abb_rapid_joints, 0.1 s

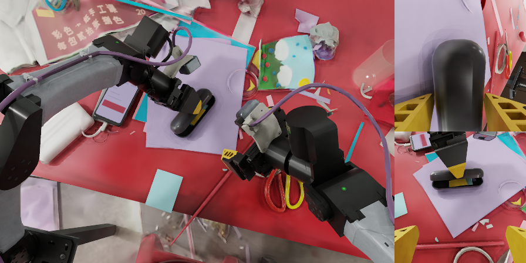R joints 36 91 58 -13 -16 -17, 314 -61 133, 37 61 -69, 86 -51 1, 89. L joints -22 128 90 -37 46 -8, 382 67 42, -11 -74 -67, -30 -62 73, 50. Camera 147 9 736, 25 4 -97, 21 -98 2
T_ROB_R: MoveAbsJ [36.4,91.2,58.1,-13.2,-15.9,-16.8], vmax, fine, tool0;
T_ROB_R: g_MoveTo 89.2;
T_ROB_L: MoveAbsJ [-21.9,128.2,89.8,-36.9,46.4,-8.1], vmax, fine, tool0;
T_ROB_L: g_MoveTo 49.7;

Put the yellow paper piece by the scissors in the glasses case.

T_ROB_R: MoveAbsJ [36.0,90.8,57.9,-14.3,-16.3,-17.2], vmax, fine, tool0;
T_ROB_R: g_MoveTo 89.9;
T_ROB_L: MoveAbsJ [-26.0,124.9,91.7,-40.4,33.7,-10.4], vmax, fine, tool0;
T_ROB_L: g_MoveTo 45.6;
